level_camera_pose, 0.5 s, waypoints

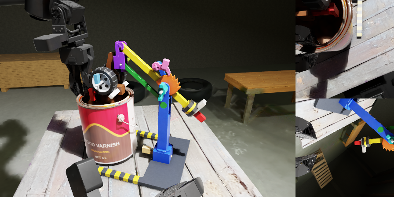R 88 334 325, 69 12 72, 56 -71 -42, 33. L -198 283 629, 4 100 -1, -95 5 30, 14. Camera 467, 0 41 91, 100 0 0
R522583331569512572556429458033 L450571407504600499405505530014

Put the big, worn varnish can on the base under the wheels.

R522583331569511572556429458034 L450572407503600499405503530000
